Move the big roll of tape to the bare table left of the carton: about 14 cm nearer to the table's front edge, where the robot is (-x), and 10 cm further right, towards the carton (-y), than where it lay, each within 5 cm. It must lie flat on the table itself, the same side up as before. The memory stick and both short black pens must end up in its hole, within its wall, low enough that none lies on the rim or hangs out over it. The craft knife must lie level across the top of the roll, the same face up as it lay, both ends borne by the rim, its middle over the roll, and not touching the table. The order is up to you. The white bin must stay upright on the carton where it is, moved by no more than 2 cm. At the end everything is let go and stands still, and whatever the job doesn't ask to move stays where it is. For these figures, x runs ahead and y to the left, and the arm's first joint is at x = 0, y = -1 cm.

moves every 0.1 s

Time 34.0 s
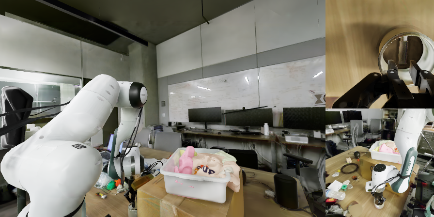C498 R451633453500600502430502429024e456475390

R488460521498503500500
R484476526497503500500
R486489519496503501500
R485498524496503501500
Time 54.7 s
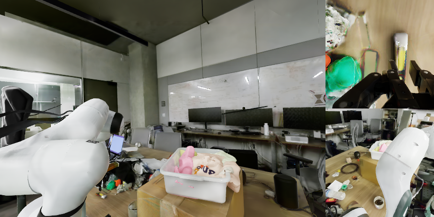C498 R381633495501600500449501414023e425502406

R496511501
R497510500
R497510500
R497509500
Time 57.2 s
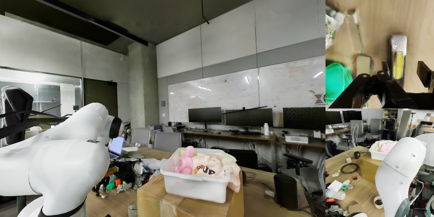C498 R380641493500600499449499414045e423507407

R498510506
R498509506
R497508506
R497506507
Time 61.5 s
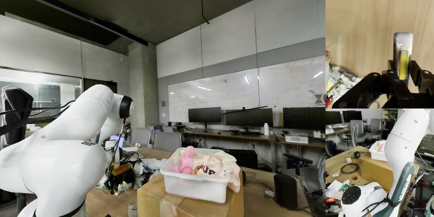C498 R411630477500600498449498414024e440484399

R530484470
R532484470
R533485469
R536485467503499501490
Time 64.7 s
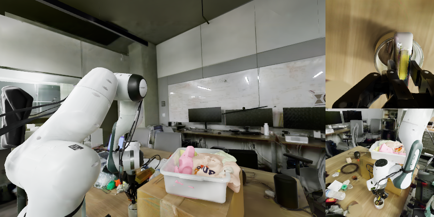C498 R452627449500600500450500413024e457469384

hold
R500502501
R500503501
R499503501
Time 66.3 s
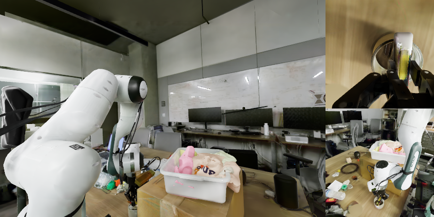C498 R451630448500600500449500414024e457471386

R502506505
R501506505
R501505505
R501504504
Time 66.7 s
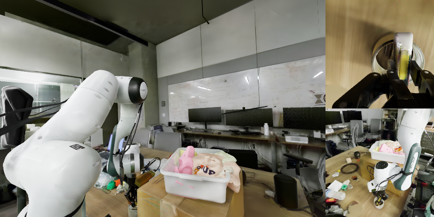C498 R451631448500600500449500414024e457472386

R502503504
R502503504
R502502504
R502502504
R501502504
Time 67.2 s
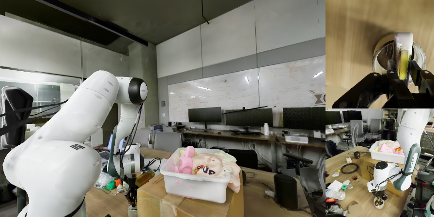C498 R451631449500600501449501414024e457472387

R501501503
hold
hold
hold
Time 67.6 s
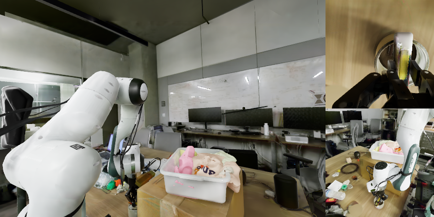C498 R452632449500600501449501414024e457473387

hold
R500500499499500500540
R500500499499500500540
R500500498499500500540
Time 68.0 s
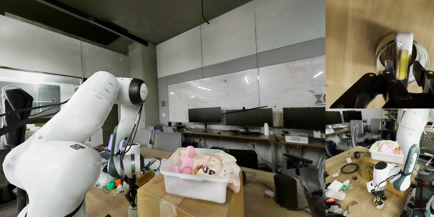C498 R452632449500600501449501414037e457473387

R500500498499500500540
R500492498499500500540
R500484498499500500531
R500467499499500500523
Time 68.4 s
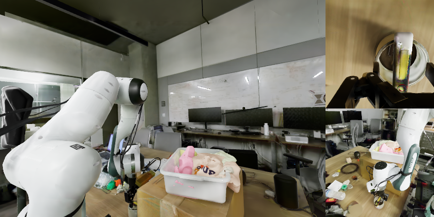C498 R452631450500600501449501414072e457472386

R500450498499500501514
R501438496499500501505
R501432492
R501440487
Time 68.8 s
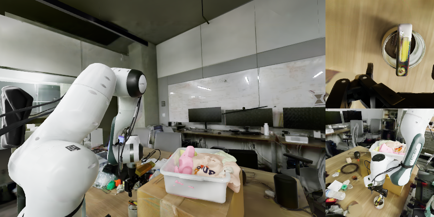C498 R452617453500600501448501414082e457464379

R500450485
R499468484
R499482485
R498491486
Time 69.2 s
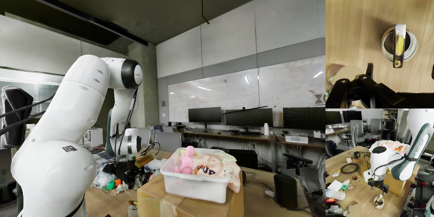C498 R452608452501600500448501414082e455458372

R498495488
R499495489
R499494491
R500494492
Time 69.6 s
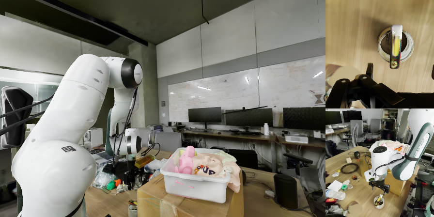C498 R452608450500600500449500414082e455458372

R500494494
R500496497
R499498499
hold
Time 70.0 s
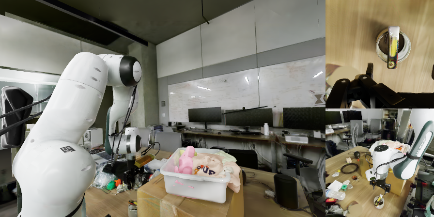C498 R452606449500600500449500414082e455456370

hold
hold
hold
hold
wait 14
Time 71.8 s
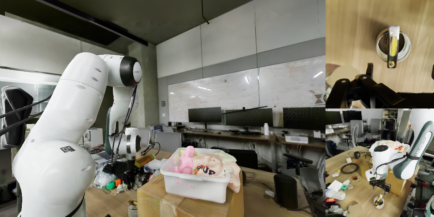C498 R452607449499600500449499414082e455457370

done
